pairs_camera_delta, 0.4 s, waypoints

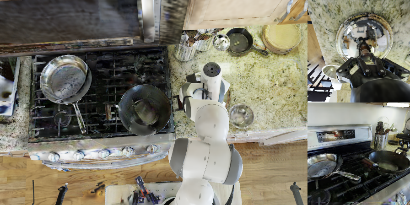R 286 -58 1417, 15 21 97, -21 -95 24, 42. Camera 1421, 0 -25 -97

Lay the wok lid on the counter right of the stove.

position x=+1 y=-2 z=+4 rotation rx=-0.2 ry=+0.8 rz=+0.1 grip=-40
